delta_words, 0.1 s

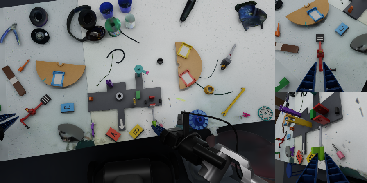R 73 821 -14, -65 64 42, 72 69 6, 15. L -489 763 26, 41 79 45, 74 -1 -67, 14. Camera 859, 0 99 17, 100 0 0

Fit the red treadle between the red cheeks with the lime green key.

R right 0 tipaway 0 close 15 L right 2 down 5 away 2 tipaway 0 open 13
